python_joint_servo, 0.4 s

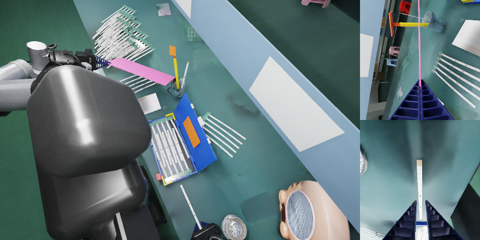R joints -41 -95 87 -115 -99 23 16, 176 -310 50, 1 30 -96, -100 3 0, 19. L joints 73 38 44 -102 158 52 -101, 120 539 272, 89 -12 -45, -46 -34 -82, 3. Camera 142 -192 969, 19 37 -91, 89 -46 0
right.servo_j([-0.712, -1.657, 1.521, -2.011, -1.736, 0.408, 0.273])
right.gripper.move(0.019)
left.servo_j([1.266, 0.663, 0.773, -1.789, 2.755, 0.904, -1.769])
left.gripper.move(0.003)

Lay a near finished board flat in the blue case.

right.servo_j([-0.611, -1.659, 1.419, -1.960, -1.852, 0.433, 0.129])
right.gripper.move(0.020)
left.gripper.move(0.000)
